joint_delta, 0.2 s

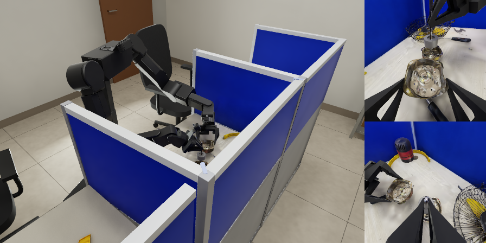R joints -17 8 8 -96 -17 16 57, 516 -124 138, 73 37 -57, 45 -89 0, 7. L joints 39 -14 -32 55 10 -61 -8, 516 5 73, 20 -87 -46, -98 -17 -9, 83. Camera 732 -1009 912, -27 78 -56, 94 33 0

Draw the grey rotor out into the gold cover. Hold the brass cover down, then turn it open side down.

R515510492507507498483493 L505490504507472527536481
